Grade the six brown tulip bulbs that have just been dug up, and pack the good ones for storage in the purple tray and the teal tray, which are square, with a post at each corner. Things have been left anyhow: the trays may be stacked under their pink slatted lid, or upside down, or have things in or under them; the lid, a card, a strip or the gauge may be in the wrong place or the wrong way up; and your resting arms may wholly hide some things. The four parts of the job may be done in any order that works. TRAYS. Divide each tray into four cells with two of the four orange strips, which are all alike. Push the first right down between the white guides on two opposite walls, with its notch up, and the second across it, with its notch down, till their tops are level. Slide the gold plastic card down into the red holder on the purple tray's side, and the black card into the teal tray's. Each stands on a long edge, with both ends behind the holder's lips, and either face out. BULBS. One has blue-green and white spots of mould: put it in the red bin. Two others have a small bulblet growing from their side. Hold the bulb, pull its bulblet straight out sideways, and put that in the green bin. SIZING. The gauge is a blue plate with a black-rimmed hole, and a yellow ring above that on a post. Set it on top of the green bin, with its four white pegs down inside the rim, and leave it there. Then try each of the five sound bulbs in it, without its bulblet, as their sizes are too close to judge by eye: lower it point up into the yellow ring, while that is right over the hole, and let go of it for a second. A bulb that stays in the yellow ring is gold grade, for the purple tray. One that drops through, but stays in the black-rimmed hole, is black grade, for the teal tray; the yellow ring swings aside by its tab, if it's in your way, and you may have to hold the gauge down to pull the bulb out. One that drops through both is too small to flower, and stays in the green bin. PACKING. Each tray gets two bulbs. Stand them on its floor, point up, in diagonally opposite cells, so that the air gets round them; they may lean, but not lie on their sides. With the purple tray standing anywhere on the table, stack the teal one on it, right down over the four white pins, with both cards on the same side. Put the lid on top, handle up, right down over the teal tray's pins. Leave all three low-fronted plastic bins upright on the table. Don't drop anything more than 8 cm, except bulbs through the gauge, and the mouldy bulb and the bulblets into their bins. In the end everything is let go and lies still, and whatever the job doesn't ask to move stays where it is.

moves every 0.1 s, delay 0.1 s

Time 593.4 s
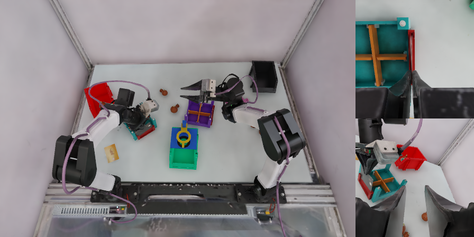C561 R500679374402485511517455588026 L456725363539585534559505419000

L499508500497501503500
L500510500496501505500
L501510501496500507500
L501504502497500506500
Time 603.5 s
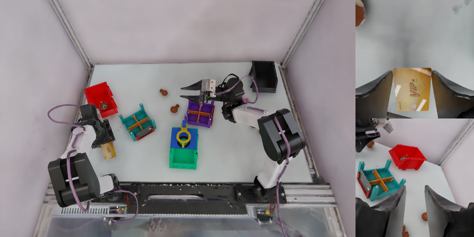C561 R500679374402485511517455588026 L409732346481593531591505540052

hold
hold
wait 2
R495499496488507496500 L521486511509502492490
R490499493476514492500 L542470521518503485490
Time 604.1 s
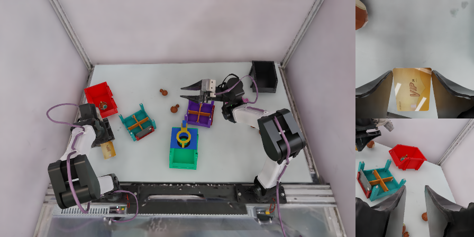C561 R500680375402485511517455588026 L409731346481593532591505540052

R487496490466521489500 L560455530527505479490
R483493485462523487500 L571447536532505474490
R485498489458525486500 L574446538532504471490
R487503494455528484500 L574446541532504469490
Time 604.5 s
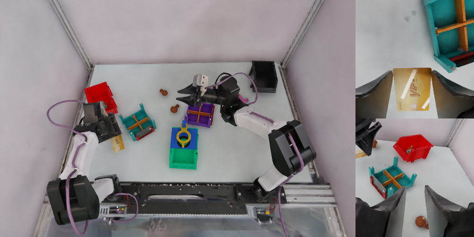C561 R495677370404499528527478594026 L423720353496584554593484533052

R490508494453529484500 L574446541532504469490
R491509490452529483500 L573445541533504468490
R493506487453529484500 L572445540533503468490
R492507487453529484500 L571444540533503468490
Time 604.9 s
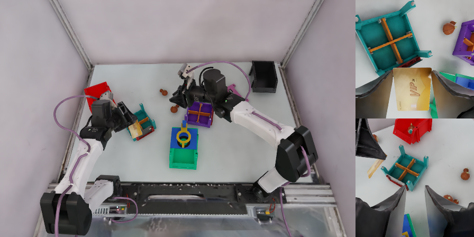C561 R489675368415528544548510587026 L444705363518563576587454518052

R496515490463522488500 L570440541535503468490
R501522492474514491500 L567437542536502468490
R506521493485508494500 L544452533527500476490
R503508497493504497500 L522464522519498483490
